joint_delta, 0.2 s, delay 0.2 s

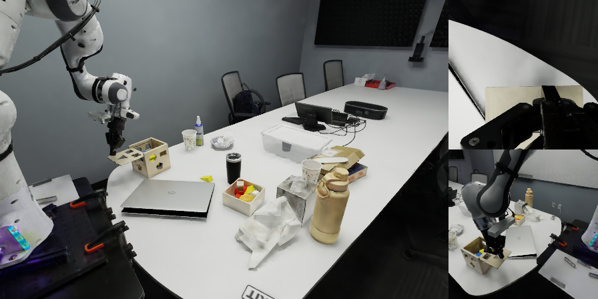R joints 30 36 15 -117 2 135 30, 329 397 165, -34 -6 -94, -20 98 1, 3. Camera 128 -653 639, 56 70 -44, 77 -63 -1

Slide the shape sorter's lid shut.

R519494492413492600511497
